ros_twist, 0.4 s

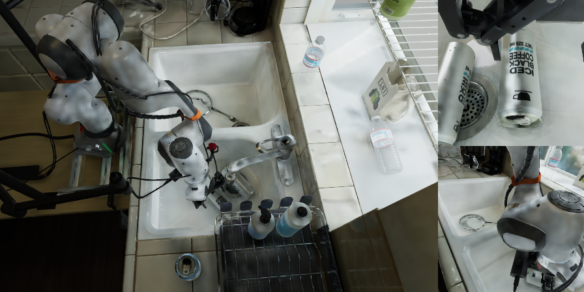R 425 -323 -105, 25 -16 -95, -79 -60 -10, 87. Camera 418 -627 931, 4 45 -89, 100 -9 0

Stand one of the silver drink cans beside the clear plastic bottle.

twist: {linear: {x: 0.016, y: 0.002, z: -0.030}, angular: {x: 0.01, y: -0.01, z: -0.03}}
gripper: {position: 0.088}
